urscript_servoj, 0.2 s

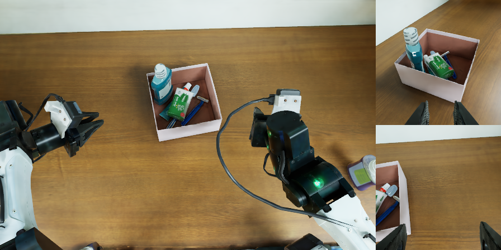R joints 26 60 52 -29 23 18, 325 -168 250, 84 -3 -55, -5 -100 -2, 57. L joints 25 84 62 -48 69 71, 328 229 232, 51 -79 -34, -84 -54 -1, 20. Camera 39 35 907, 37 -2 -93, -4 -100 1
servoj([0.4477, 1.0473, 0.9097, -0.5023, 0.4090, 0.3162]) # right
rq_move(108) # right
servoj([0.4447, 1.4706, 1.0825, -0.8463, 1.2060, 1.2370]) # left
rq_move(203) # left

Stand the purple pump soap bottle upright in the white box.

servoj([0.1174, 0.8607, 0.8438, -0.6146, 0.0852, 0.0684]) # right
rq_move(106) # right
rq_move(204) # left
